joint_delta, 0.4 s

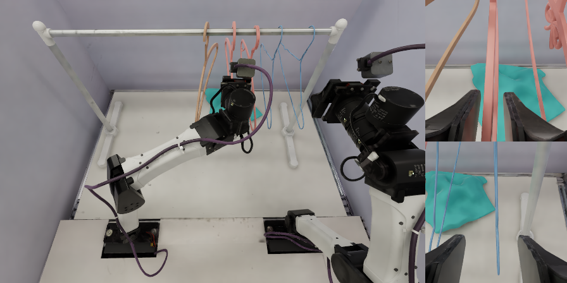R joints 5 58 100 -52 4 2, 256 -288 474, 98 1 -18, 1 -100 0, 44. L joints -62 108 112 -5 -60 0, 372 -63 402, 100 -2 -1, -2 -100 -2, 18. Camera -105 14 851, 52 -2 -86, -2 -100 2

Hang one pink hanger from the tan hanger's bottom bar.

L500506532464499503482
